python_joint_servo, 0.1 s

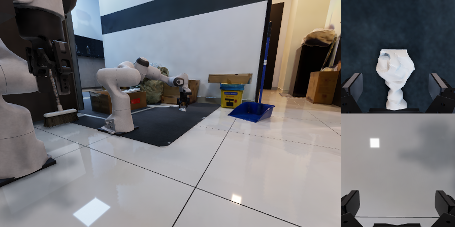R joints 1 -41 1 -153 0 112 46, 330 -242 315, 0 0 -100, -100 0 0, 85. L joints -58 -75 115 -73 67 108 44, 92 982 43, 0 0 -100, -54 -84 0, 72. Camera 740 -413 347, -48 84 -24, 87 50 0
right.servo_j([0.018, -0.715, 0.010, -2.671, 0.008, 1.958, 0.799])
right.gripper.move(0.085)
left.servo_j([-1.012, -1.310, 2.016, -1.272, 1.175, 1.893, 0.762])
left.gripper.move(0.072)

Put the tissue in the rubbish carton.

left.servo_j([-1.018, -1.336, 2.041, -1.270, 1.180, 1.932, 0.747])
